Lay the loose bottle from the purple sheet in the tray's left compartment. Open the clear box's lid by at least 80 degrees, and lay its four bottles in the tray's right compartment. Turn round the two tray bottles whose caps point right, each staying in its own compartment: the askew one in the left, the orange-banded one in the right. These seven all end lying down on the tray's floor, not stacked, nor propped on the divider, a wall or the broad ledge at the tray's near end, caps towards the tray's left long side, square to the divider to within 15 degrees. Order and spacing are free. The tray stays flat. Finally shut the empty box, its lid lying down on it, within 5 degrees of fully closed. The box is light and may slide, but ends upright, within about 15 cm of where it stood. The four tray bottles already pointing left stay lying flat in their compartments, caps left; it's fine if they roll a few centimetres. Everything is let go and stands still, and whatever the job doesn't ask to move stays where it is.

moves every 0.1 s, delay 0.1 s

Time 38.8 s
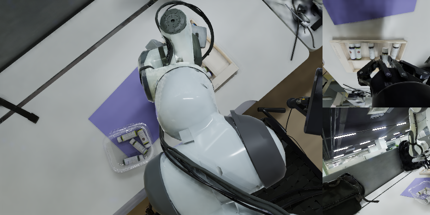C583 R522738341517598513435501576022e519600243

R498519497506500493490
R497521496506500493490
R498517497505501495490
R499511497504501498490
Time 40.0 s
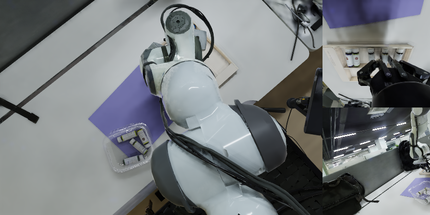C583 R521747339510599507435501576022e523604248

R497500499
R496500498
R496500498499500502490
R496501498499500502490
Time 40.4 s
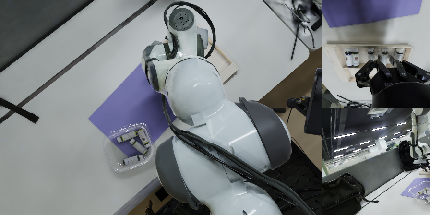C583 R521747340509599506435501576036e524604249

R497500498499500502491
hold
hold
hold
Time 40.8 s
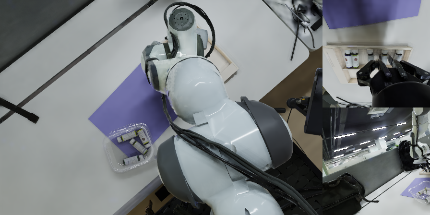C583 R521747339507600505435501576027e525604249

hold
hold
hold
hold
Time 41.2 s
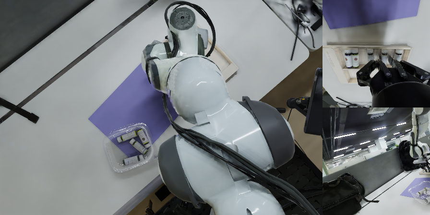C583 R521747339507600505435500576027e525604249

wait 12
R501495499
R501489498
R500474491500501501500
R500460484498502502500
R499454461495504506473
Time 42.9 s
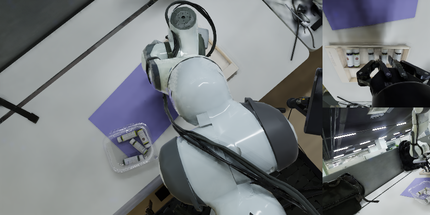C583 R520744338506600505435500576027e526601248

R499453442492506509473
R498466421489507513474
R496479408487508516489
R496490402487509518500
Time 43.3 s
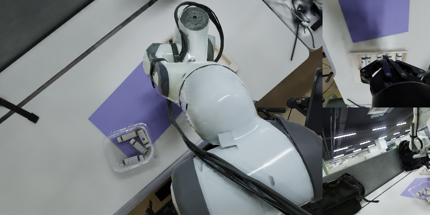C583 R518732319493600495441500581000e533587239

R498496403488509519500
R500497405489510519500
R500497408489510519500
R500495410490510519500
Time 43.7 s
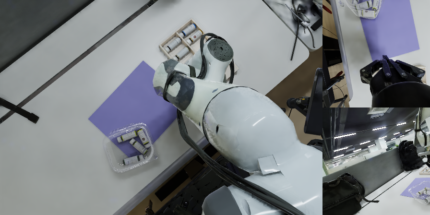C583 R516733292474595484448500586000e540578232

R498494411490510519500
R497494413491510519500
R495494415492510519500
R487498429494509515500
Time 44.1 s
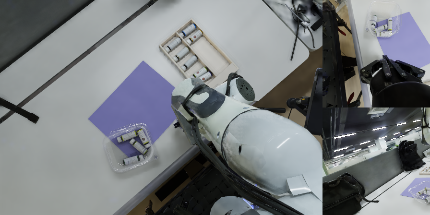C583 R514733263452585477457501590000e546573226

R480502443496507512500
R476504466498505507500
R476506483499502503500
R483505497
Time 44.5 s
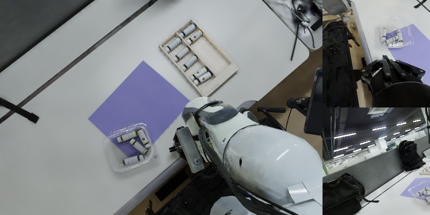C583 R509734244441577477463499593000e547572224

R490505503
R496506506
R498506507
R498506507
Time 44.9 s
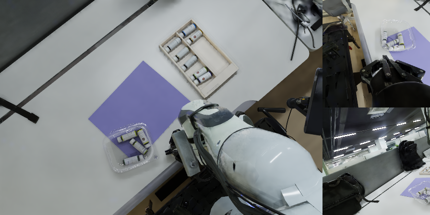C583 R506734242440576477463499593000e546572224

R499506507
R499506506
R500506504
R501505502
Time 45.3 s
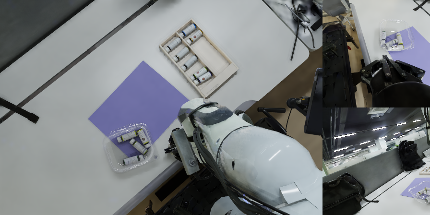C583 R506734244440576477464499593000e546573225

R501503500
hold
hold
R500498500
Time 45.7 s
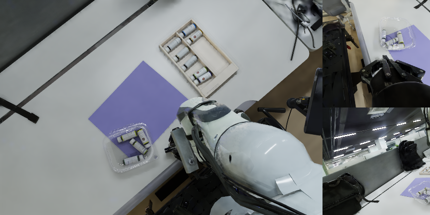C583 R506736244440577477464500593000e545574227

R500497500
R500497500
R500497501
R500497501
R500497501
R500497501
R498497500
R496498498
R491498496
R488498494
R486498493
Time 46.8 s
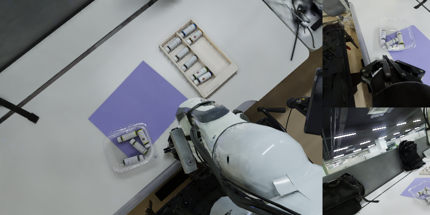C583 R505736243440577477464500593000e544574227

R486498493
R487498494
R488497495
R490496496
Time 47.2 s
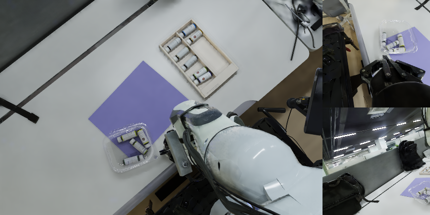C583 R500736241440577477464500593000e542574226

R490494497
R490491497
R490489497
R490486497
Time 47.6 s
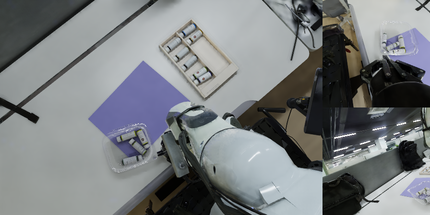C583 R499736241440577477464500593000e542574225

R490485497
R490481499
R491478501
R492468505
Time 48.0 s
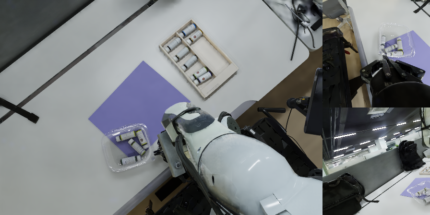C583 R495733242440577477465500594000e542572222

R494460508
R494451514
R492444517
R490443522
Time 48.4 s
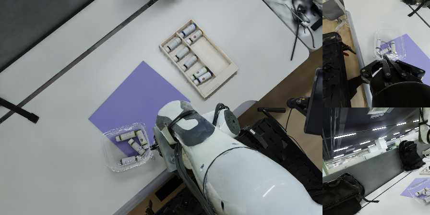C583 R492724247441577478466500594000e544568214

R489445528
R488454535
R487462541499498501500
R488474541498498501500
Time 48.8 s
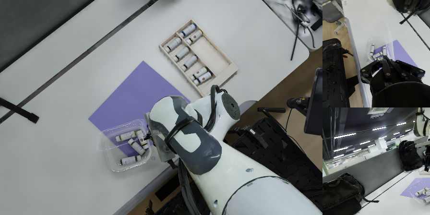C583 R487708257440578480466498594000e549564203

R490483539497497501500
R493493534497497500500
R494501530496497500500
R497507523496497499500
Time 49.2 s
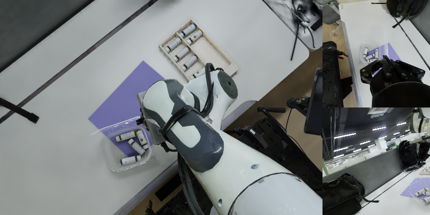C583 R482700269439577481466496594000e549564203

R498510518496497499500
R501511511496497499500
R504510506496497499500
R506508503496497499500
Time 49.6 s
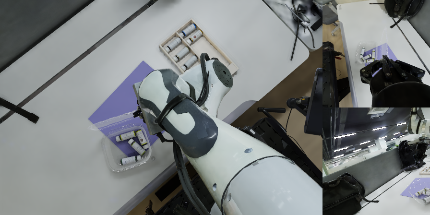C583 R480700273439577481466497594000e548565207

R506507502496497499500
R506506501497497499500
R506506501497497499500
R505506502497497500500
